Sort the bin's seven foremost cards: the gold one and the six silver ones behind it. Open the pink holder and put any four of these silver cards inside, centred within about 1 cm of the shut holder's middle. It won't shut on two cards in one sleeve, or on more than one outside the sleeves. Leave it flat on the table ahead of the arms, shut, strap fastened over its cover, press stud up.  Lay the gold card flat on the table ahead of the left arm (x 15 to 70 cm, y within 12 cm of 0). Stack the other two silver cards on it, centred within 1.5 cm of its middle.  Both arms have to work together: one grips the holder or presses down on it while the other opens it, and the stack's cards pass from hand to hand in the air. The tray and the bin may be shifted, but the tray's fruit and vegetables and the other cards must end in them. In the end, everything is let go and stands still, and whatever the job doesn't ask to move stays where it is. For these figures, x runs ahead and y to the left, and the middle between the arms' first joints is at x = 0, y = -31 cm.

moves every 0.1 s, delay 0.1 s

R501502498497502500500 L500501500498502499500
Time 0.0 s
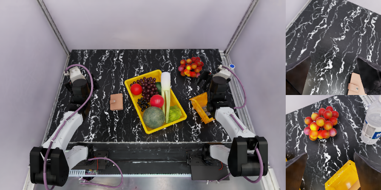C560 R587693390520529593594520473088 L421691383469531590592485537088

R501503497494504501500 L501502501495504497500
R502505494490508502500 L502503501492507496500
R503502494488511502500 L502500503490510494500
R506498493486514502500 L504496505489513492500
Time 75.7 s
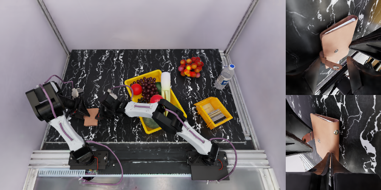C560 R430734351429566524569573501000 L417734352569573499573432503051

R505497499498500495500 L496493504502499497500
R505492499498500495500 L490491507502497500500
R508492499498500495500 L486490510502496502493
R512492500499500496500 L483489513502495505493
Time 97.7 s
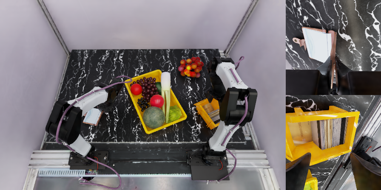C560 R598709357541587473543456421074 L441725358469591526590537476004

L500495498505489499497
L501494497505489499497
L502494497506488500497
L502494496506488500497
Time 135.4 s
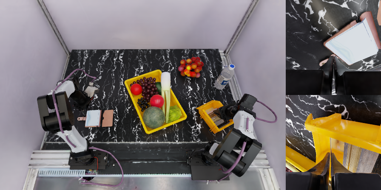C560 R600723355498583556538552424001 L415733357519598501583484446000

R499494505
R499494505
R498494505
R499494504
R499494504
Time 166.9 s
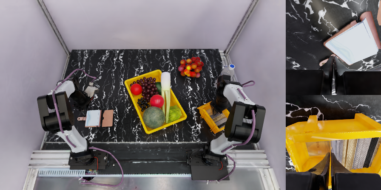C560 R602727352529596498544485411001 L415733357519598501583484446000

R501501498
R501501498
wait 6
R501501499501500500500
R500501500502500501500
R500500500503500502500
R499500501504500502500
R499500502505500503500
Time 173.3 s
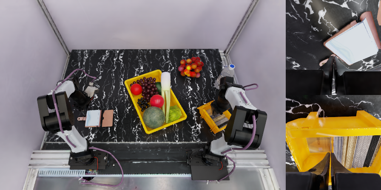C560 R601726352524597504544493410001 L415733357519598501583484446000

R502495508504500499500
R502497504
R502498503
R502498503
R502498503
R502498503
R502498503
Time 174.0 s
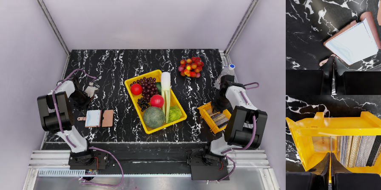C560 R600725354523597507544495410001 L415733357519598501583484446000

R502498502
R501498501
hold
hold
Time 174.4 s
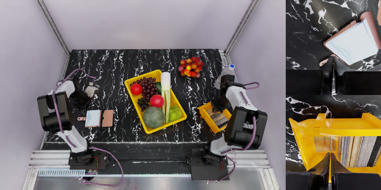C560 R601724355524597508544497410001 L415733357519598501583484446000

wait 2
R498493501498500499500 L501500501501501500500
R496486502497500499500 L502499502
R494477503496500499500 L502499502
R492473502494500499500 L501499502
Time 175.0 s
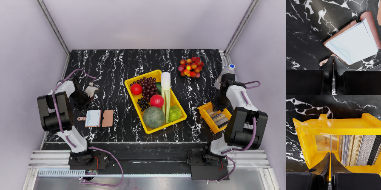C560 R601721356525596510544498410001 L415733357519598501583484446000

R492470496495500501500 L501499502
R494468492496501502500 L501499502
R496468487500501505500 L501499502
R496463486505501507500 L500499502
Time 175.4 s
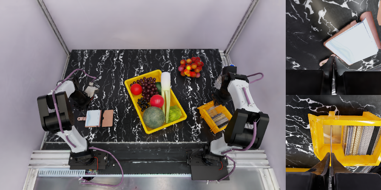C560 R600710359525596511545498411001 L415733357519598501583484446000

R495460486512499510500 L500499502
R494458488516498513500 L500499502
R481466494516491514500 L500502502
R468473501514485513500 L500504502
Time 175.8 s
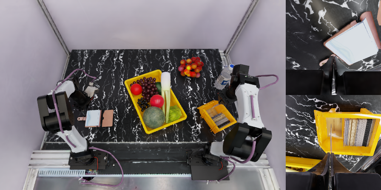C560 R601699356521595524542514410001 L415733357519598501583484446000

R457485508509481511500 L500507502
R453493511505480509500 L501509501
R452498513503480508500 L501512499
R455499514503481507500 L502514497
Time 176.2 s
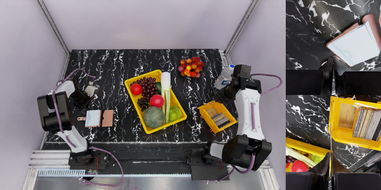C560 R591693357510593536553526419001 L415734358519598503583486446000

R446498519504479507500 L502516495
R435498524505476507500 L502516495497501499500
R425498529506475508500 L502514495497501499500
R422498532506476509500 L502512495
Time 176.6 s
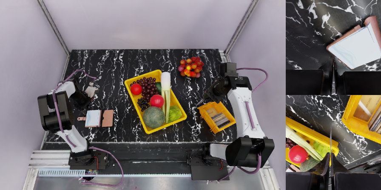C560 R576693360498592539569529434001 L415735358519598503583486446000

R423497532506480510500 L502510495
R423495533506482511500 L502509494
R422495531506484512500 L502508494497501499500
R421496530506485512500 L502508493497501499500
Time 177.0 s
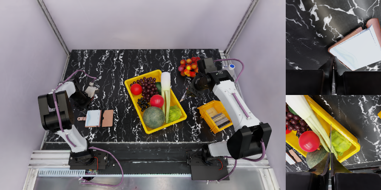C560 R554693367484590541581536453001 L415736359518598504583486446000

R420499524505486512500 L502507494497501499500
R419500520504486512500 L502505496
R419503514503487513500 L501502499
R419505509503487513500 L501501499
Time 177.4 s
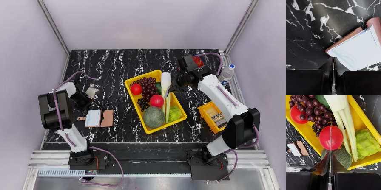C560 R532694373471587541584543468001 L415738358519598502582485445000

R420508503503487513500
R419510498502487513500
R418511493502487514500
R417512489502487514500
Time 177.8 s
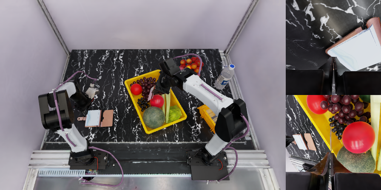C560 R510698372460583538584550480001 L415738358519598502582485445000

R417514486501488514500
R417515484501488514500
R417515484500489515500
R417514483500489515500
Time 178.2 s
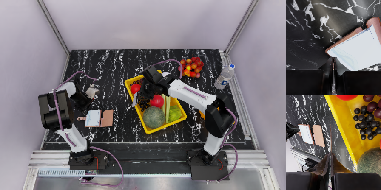C560 R489704366449580532582556491001 L415738358519598502582485445000

R417512483500490515500
R417511482500490515500
R417512480499491515500
R418514479498492514500
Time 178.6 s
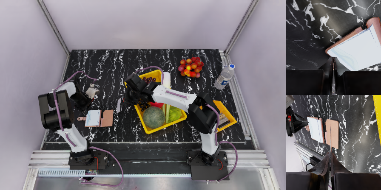C560 R464711359438574527577564500001 L415738358519598501582485445000

R429518482498493514500
R440521484498494514500
R458524490498496514500
R468523494498497514500
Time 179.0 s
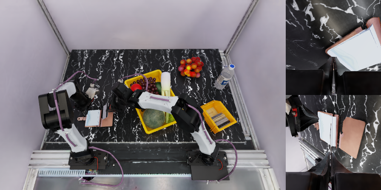C560 R448718354432569523572570503001 L415738358519598501582485445000

R475520497498498514500
R481523495498497513500
R487527493497497510500
R489528492497497508500
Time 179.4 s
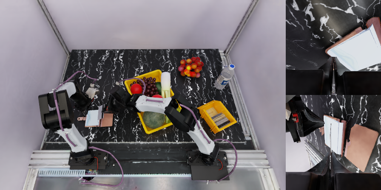C560 R442723355424561524563578503001 L415738358519598501582485445000

R492522492497497506500
R493515492498497505500
R495511492498497504500
R496511491498496503500
